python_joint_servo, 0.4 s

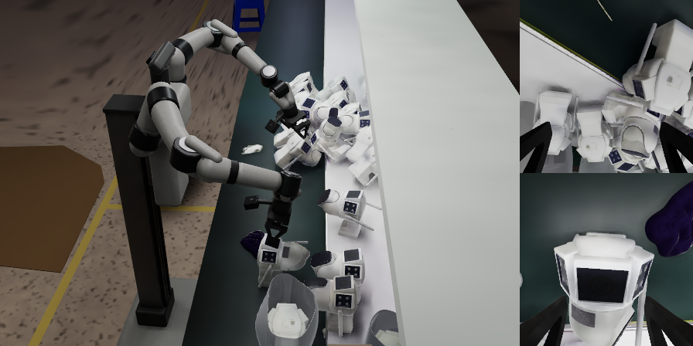R joints -65 56 -64 -77 -30 -76 -64, 381 -281 200, -19 -1 -98, 3 100 -1, 63. L joints -82 68 -82 -116 -29 -3 -69, 420 233 266, 26 23 -94, -65 76 1, 89. Camera 477 -1533 1278, -9 82 -56, 99 11 0
right.servo_j([-1.139, 0.976, -1.125, -1.341, -0.529, -1.330, -1.111])
right.gripper.move(0.063)
left.servo_j([-1.425, 1.186, -1.426, -2.029, -0.510, -0.053, -1.199])
left.gripper.move(0.089)

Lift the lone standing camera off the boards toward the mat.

right.servo_j([-1.221, 0.991, -1.122, -1.484, -0.522, -1.133, -1.103])
left.gripper.move(0.090)
